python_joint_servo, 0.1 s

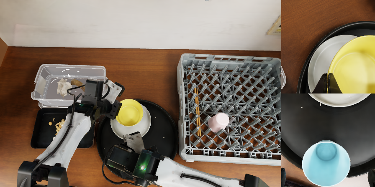R joints 70 94 73 -60 14 49, 150 49 140, 28 8 -96, 32 -95 2, 94. L joints -7 89 58 -27 19 15, 367 141 133, 44 -40 -80, -53 -84 13, 4. Camera 35 39 913, 44 1 -90, 2 -100 0
right.servo_j([1.222, 1.637, 1.276, -1.042, 0.250, 0.862])
right.gripper.move(0.094)
left.servo_j([-0.128, 1.553, 1.017, -0.478, 0.330, 0.269])
left.gripper.move(0.004)

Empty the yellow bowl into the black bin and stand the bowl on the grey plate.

left.servo_j([-0.130, 1.565, 0.957, -0.421, 0.362, 0.245])
left.gripper.move(0.000)
